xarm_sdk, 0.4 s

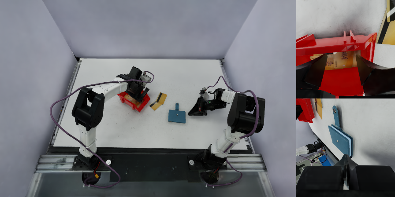R 275 -247 41, 16 77 -62, -14 -60 -79, 0. L 390 81 39, 31 -27 -91, -65 -76 0, 68. Camera -110 8 857, 51 0 -86, 0 -100 0
right.set_servo_cartesian([275.1, -247.0, 40.9, -128.1, 0.8, -12.3])
right.set_gripper_position(0)
left.set_servo_cartesian([390.4, 80.6, 39.0, 179.8, -24.3, -40.4])
left.set_gripper_position(608)

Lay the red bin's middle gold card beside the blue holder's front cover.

right.set_servo_cartesian([288.1, -250.6, 19.2, -128.3, 0.3, -11.6])
left.set_servo_cartesian([383.8, 82.2, 31.9, 179.5, -24.1, -41.0])
left.set_gripper_position(611)
